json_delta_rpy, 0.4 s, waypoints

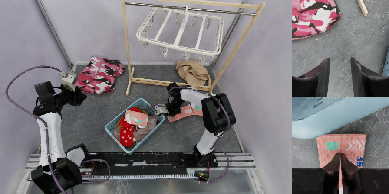R 270 -190 28, -8 24 -97, 94 33 1, 2. L 278 312 237, 81 -39 -43, -43 -90 1, 32. Camera -193 1 891, 57 -2 -82, -1 -100 2

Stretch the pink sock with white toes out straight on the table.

{"right": {"position": {"x": -9.1, "y": -4.6, "z": 4.7}, "rotation": {"roll": -2.0, "pitch": 1.1, "yaw": -0.5}, "grip": 0.00}, "left": {"position": {"x": -0.3, "y": 0.0, "z": 0.0}, "grip": 0.36}}
